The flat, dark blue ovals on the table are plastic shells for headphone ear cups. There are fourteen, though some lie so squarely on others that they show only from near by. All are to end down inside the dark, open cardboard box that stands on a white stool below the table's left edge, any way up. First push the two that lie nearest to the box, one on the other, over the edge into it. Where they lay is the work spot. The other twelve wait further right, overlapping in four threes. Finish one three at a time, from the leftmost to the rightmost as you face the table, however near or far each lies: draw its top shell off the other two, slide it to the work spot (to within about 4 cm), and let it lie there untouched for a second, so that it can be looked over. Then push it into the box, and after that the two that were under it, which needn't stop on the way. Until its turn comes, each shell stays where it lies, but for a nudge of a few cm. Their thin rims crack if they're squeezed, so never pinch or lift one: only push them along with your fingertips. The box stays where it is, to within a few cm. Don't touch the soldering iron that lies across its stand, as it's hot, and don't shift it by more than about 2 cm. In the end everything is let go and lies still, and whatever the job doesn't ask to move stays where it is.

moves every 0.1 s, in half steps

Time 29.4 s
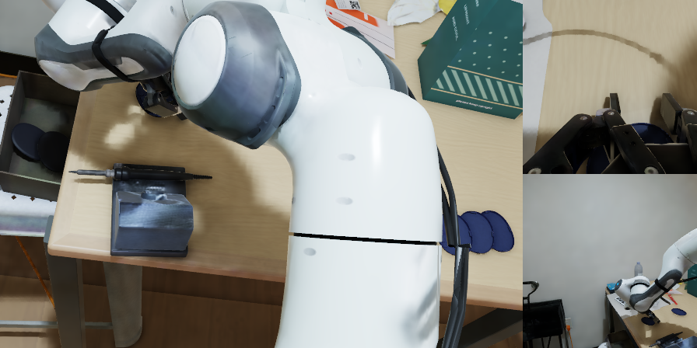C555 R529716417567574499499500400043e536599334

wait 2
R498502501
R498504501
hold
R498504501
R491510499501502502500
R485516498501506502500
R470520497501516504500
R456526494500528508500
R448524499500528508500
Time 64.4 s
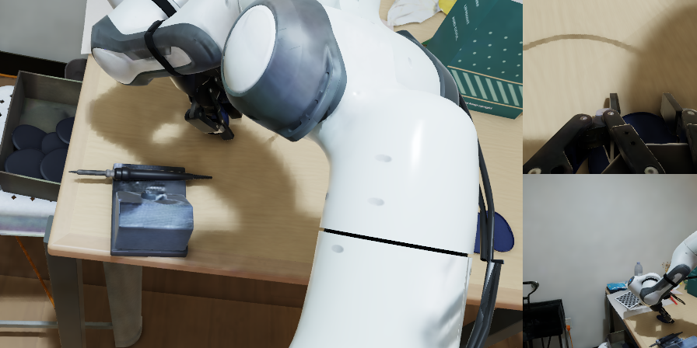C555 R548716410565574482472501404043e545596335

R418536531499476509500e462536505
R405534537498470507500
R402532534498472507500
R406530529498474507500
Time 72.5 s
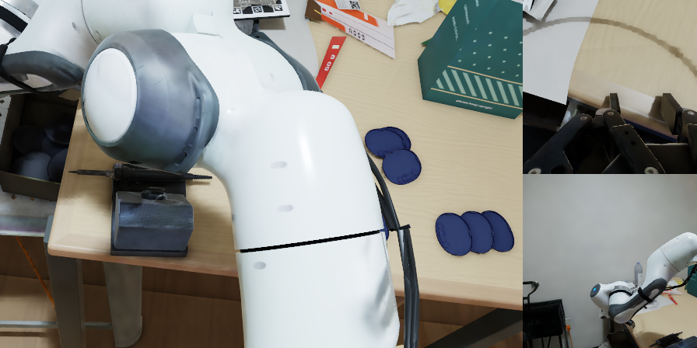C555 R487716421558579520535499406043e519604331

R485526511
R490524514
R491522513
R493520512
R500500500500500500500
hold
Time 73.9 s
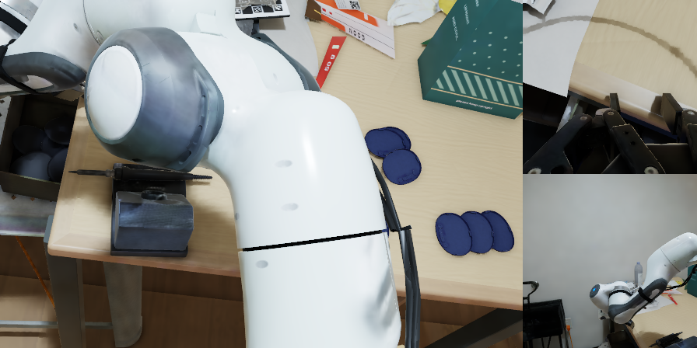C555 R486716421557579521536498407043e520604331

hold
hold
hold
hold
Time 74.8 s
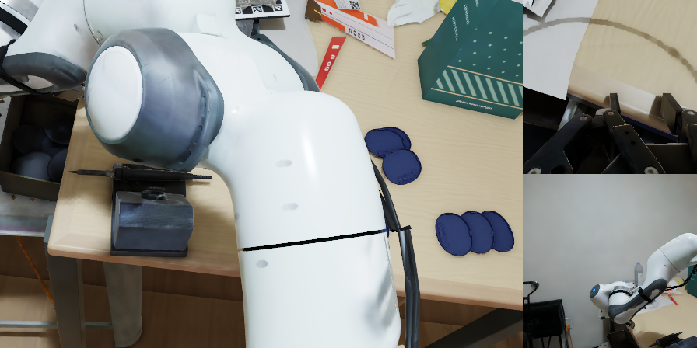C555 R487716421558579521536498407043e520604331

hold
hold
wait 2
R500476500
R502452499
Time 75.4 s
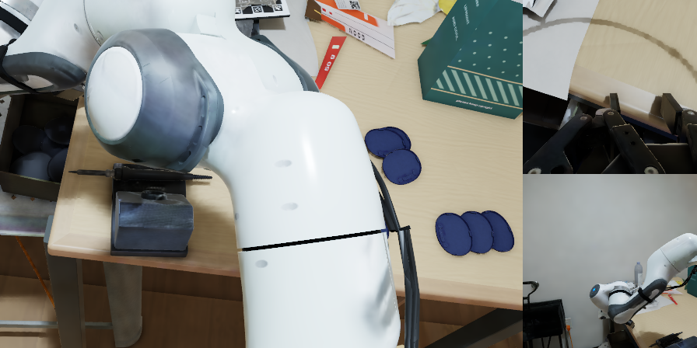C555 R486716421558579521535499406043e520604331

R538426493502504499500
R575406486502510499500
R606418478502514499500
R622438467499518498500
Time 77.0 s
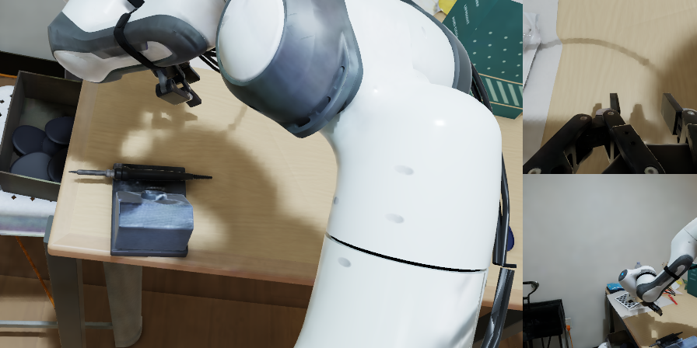C555 R531703414564577505509499400043e543583330

R593482440501518502500
R576484448501514504500
R577484443501514504500
R579486438501516504500
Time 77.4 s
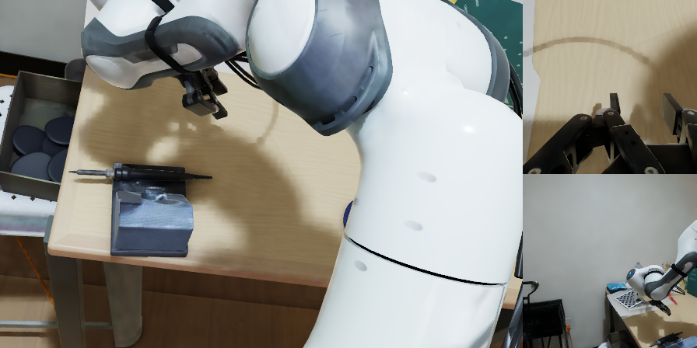C555 R542703410565576500501499400043e548579328

R588486431503518503500
R572484440503514503500
R575484437503514503500
R576484433501516504500
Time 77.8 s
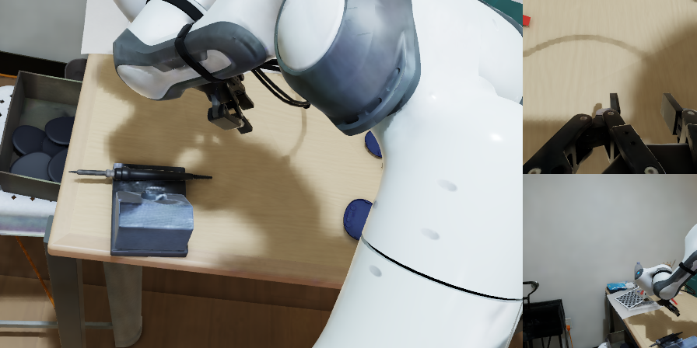C555 R553703405565576496494499400043e552576326

R582486427501518504500
R568486435501514504500
R572486434503516503500
R573486432503516503500
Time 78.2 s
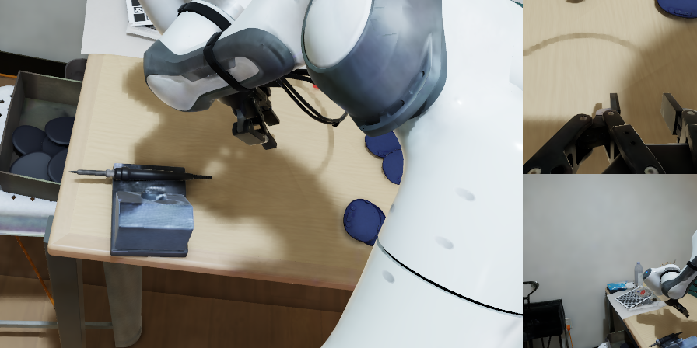C555 R564704399565575491487499401043e556573324

R580486427503518503500
R566486436501516504500
R568486435501516504500
R571486432503518503500
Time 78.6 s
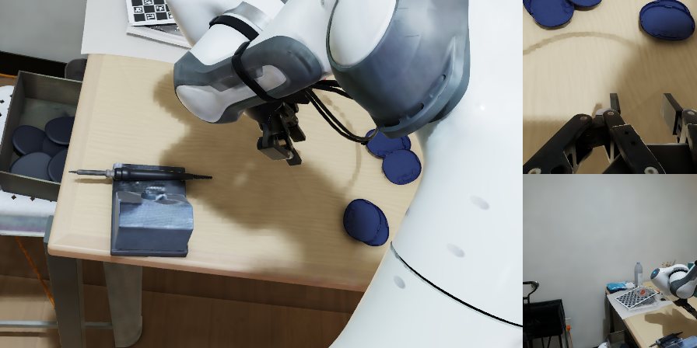C555 R575704392565574486480499402043e560570322

R578488428503518503500
R564486437504516505500
R566486434504516505500
R568486433504518505500
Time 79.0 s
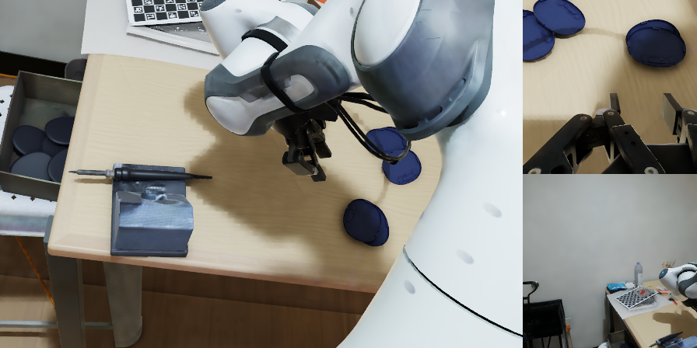C555 R586704386565574481473499404043e563568319

R576486427503520503500
R560486436504516505500
R562488435504516505500
R564490435504518505500
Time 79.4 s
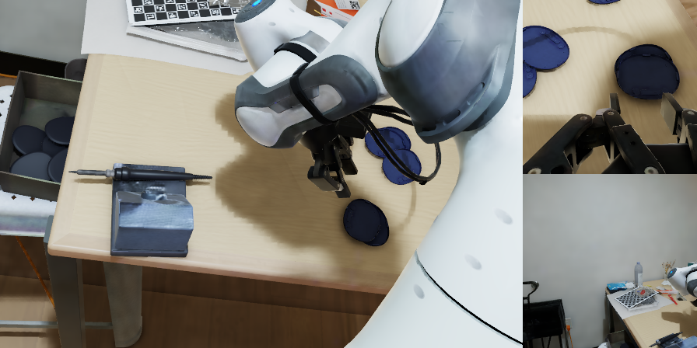C555 R596705380563574476466499406043e567567317

R573490430503520503500
R559490438503516503500
R559498438504516505500
R560504438504518505500
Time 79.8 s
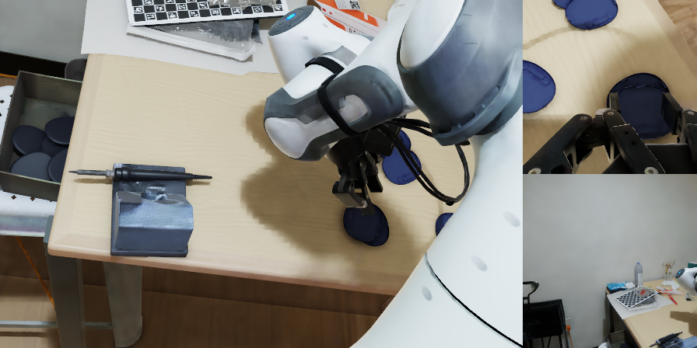C555 R607706374562573471459499409043e571566316

R566508434503518503500
R552506444503516503500
R545512449506514505500
R537516455506512505500
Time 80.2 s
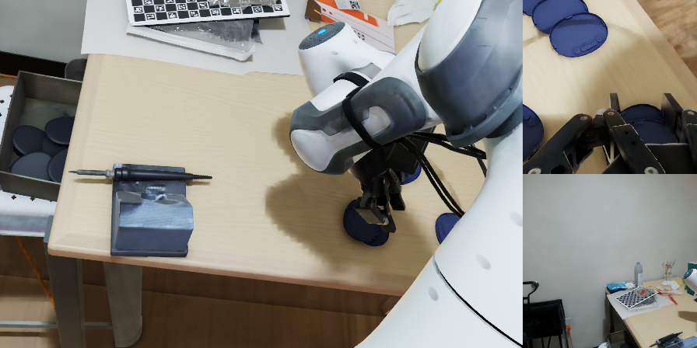C555 R616707368560573467452499412043e574566315

R533518458506512505500
R531518463503510503500
R520522471503508503500
R511524480503506503500
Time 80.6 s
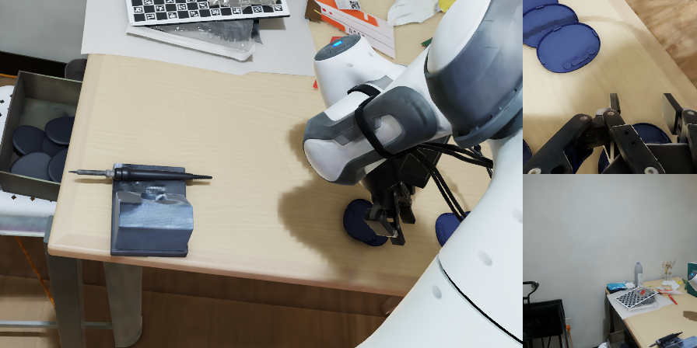C555 R620709364559573464449499414043e576567314

R504524486505504503500
R504524493505502503500
R505522496505502503500
R504520499
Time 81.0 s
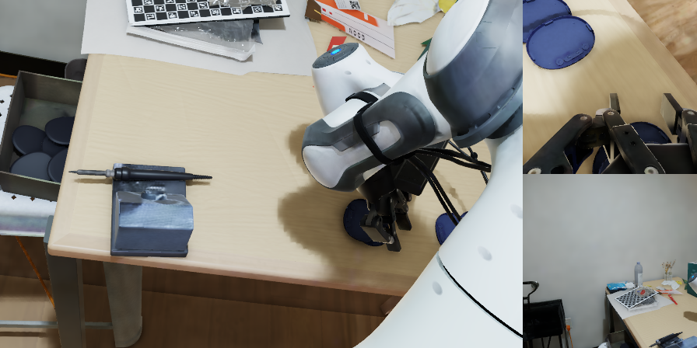C555 R620713363558573464448498415043e576569316

R502520501
R502514501
R504510501
R504504499
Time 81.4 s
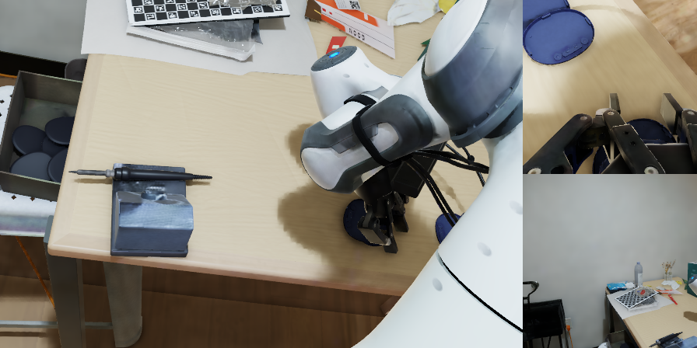C555 R619715363557573463448498415043e577570317

R504502499
R504500499
R504500499
R503500497
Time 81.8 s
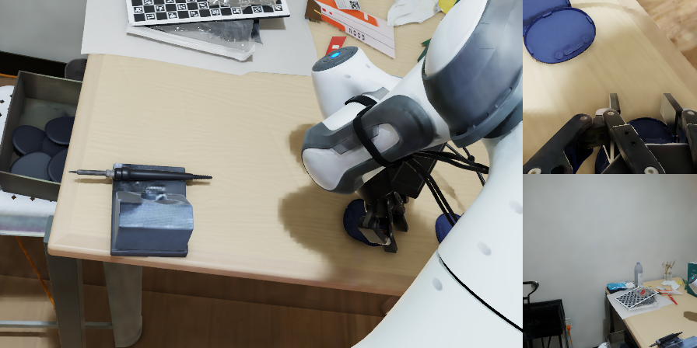C555 R620715364557574464447499415043e577571317

R503498495
R500498494
R498496494
R496496495
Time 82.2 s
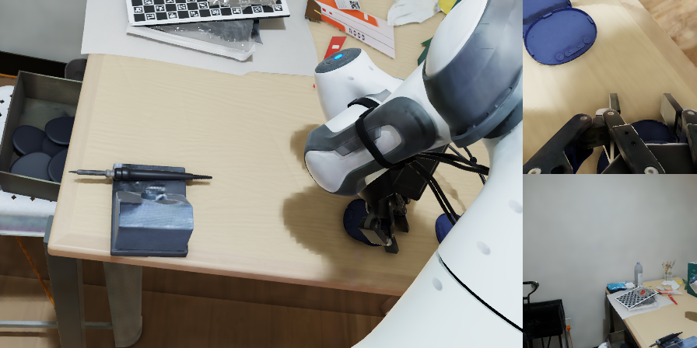C555 R620716364557574465447500415043e577571317

R496494495
R499494496
R499494498
R501492498
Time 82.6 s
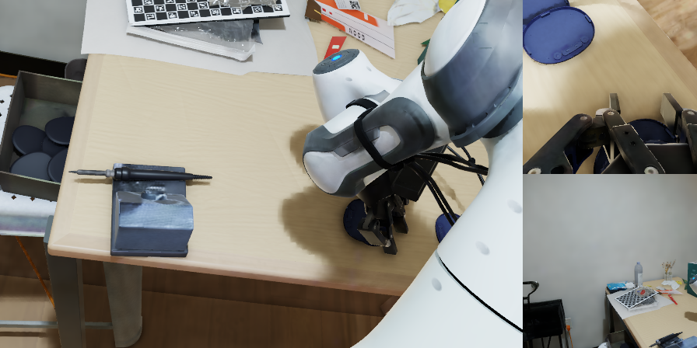C555 R620716363557574465447500415043e577570316

R502494499
R502496499
R500498500
hold
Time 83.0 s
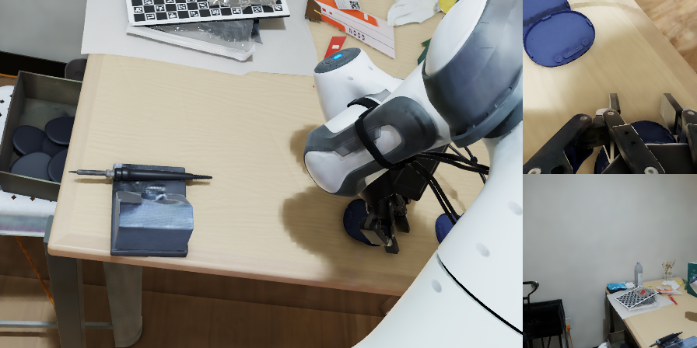C555 R620715363557574465448500415043e577570316

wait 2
R496508501
R495516504
R483520512
R472520519
R464522526
R457524530
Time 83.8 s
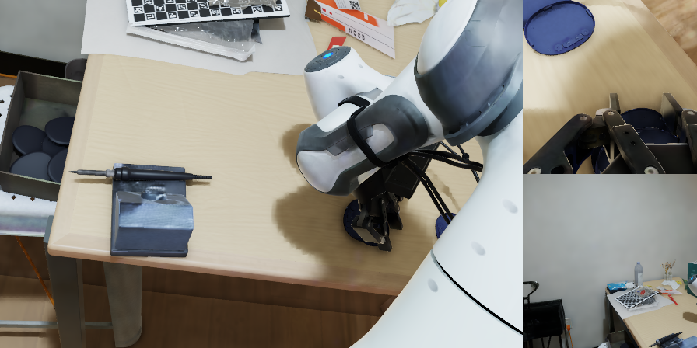C555 R617716365558574466449501414043e575570317

R452526535498500501500
R449530539
R438530544498502501500
R432532546496502501500
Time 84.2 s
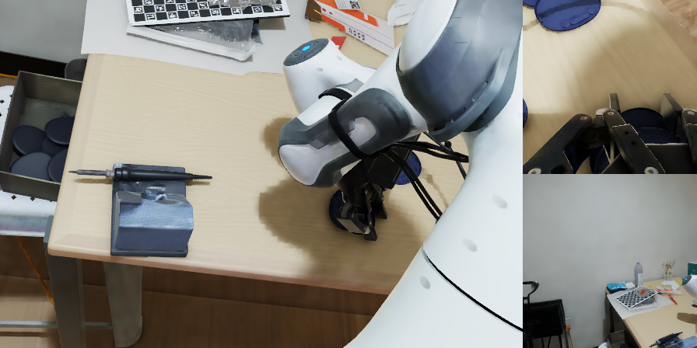C555 R610716369559574469452502412043e572571319

R418534552497500503500
R410538555497500503500
R429538542
R427542541495502504500
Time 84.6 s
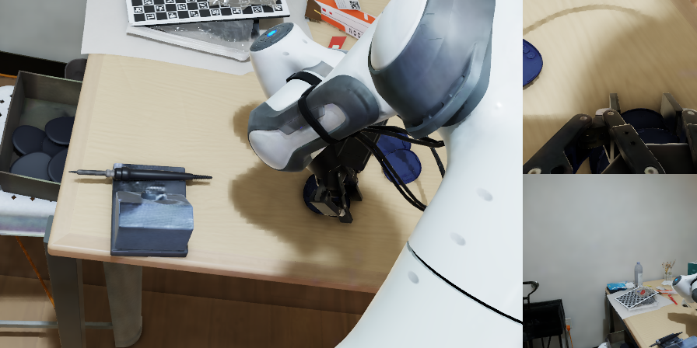C555 R600716376561574472456503410043e568573322

R423546542495502504500
R433544535495504506500
R422542538496504507500
R412540541496502507500
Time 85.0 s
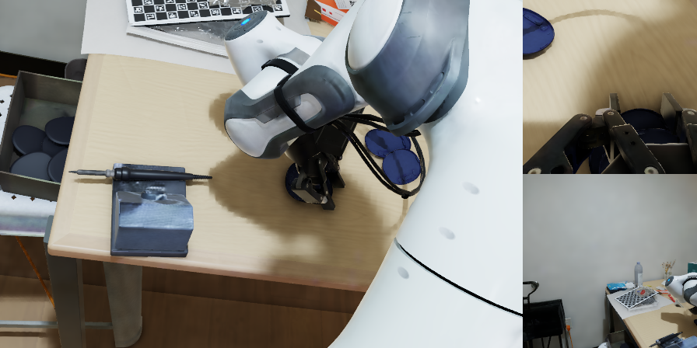C555 R592716382563573474459503409043e565575324

R426540533496504507500
R419538535496502507500
R413538537496502507500
R429536528496502507500
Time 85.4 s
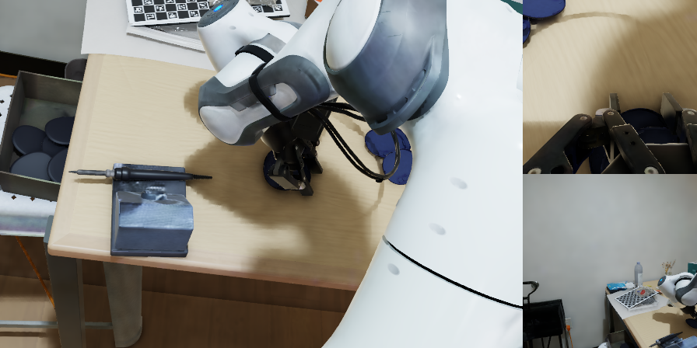C555 R583716387563574477462503408043e561577326

R421534530494502508500
R416536534494500506500
R430536525494502506500
R421540530494500506500
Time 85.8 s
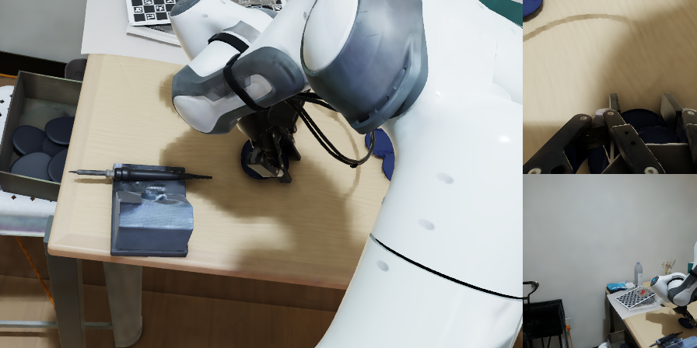C555 R573716392563575480465504406043e557579328

R414540533494498506500
R428540526494500506500
R420538526492500507500
R414536528492498507500
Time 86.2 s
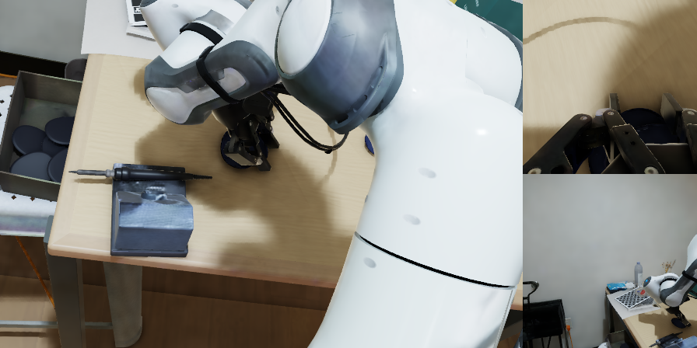C555 R564716397564575483469504405043e553582329

R429540522492500507500
R422544524492498507500
R416546526490496507500
R431550519490498507500
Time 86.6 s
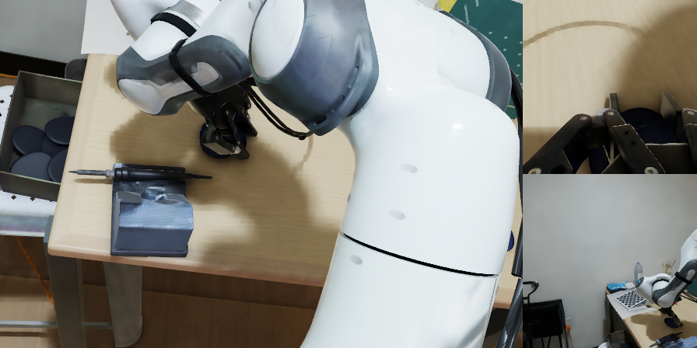C555 R556716401565575486473505404043e549584331

R420544520490496507500
R412542520490494507500
R426542516492496507500
R419540516492494507500
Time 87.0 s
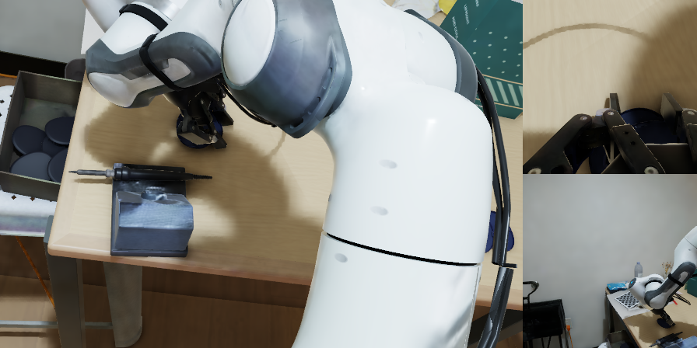C555 R544716405565575490479505402043e544588332

R413544518491492505500
R431546513489496505500
R423550515489494505500
R417548517489490505500
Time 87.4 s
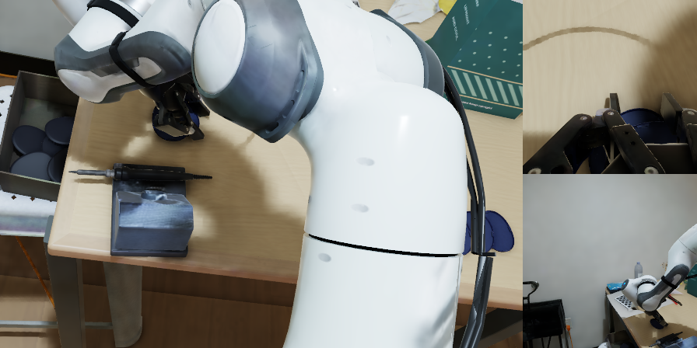C555 R534716408566575493486504401043e539591332

R433548512491494505500
R424550513491492505500
R416554513491488505500
R432558510491490505500
